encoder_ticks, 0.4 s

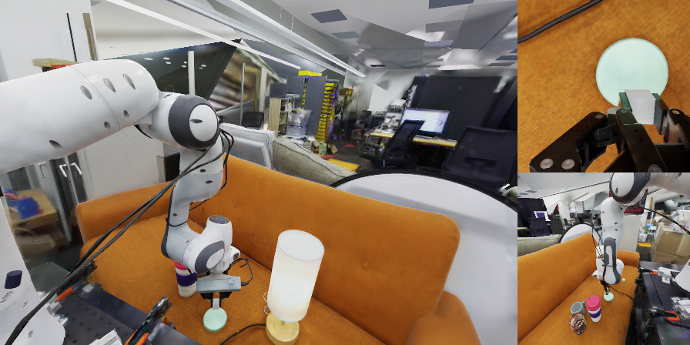R joints -14 68 -1 -117 -7 182 -39, 430 -116 79, -8 -2 -100, -51 86 2, 25. Camera -56 -428 799, 88 33 -34, 38 -92 7
1890,2825,2032,718,1969,4115,1609,25

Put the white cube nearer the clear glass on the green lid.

1879,2855,2037,728,1963,4152,1601,0
